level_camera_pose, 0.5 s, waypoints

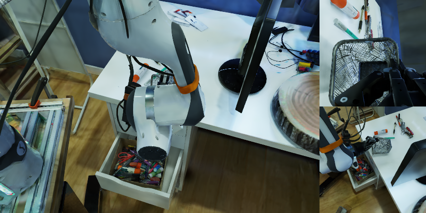R 13 617 624, 9 23 97, 18 -96 21, 6. Camera 748, 0 78 63, 100 0 0
R503654406509523597518404521006

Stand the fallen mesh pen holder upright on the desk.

R505634408478560577495420560000
